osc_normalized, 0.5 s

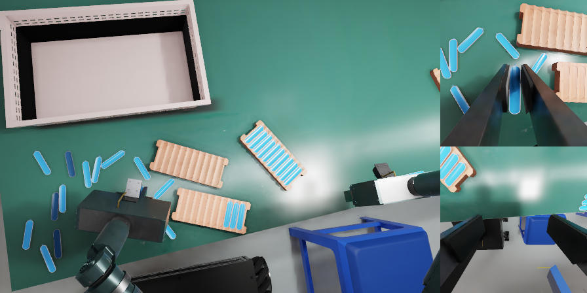R 421 -426 116, -2 -2 -100, -1 -100 2, 80. L 497 63 58, 39 -17 -91, -31 -95 5, 13. Camera 444 3 797, 17 -17 -97, -15 -98 15

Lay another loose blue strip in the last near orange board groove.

[0.000, 0.000, 0.000, 0.000, 0.000, 0.000, -1.00, -0.237, -0.792, 0.005, -0.151, 0.047, -0.060, 0.78]
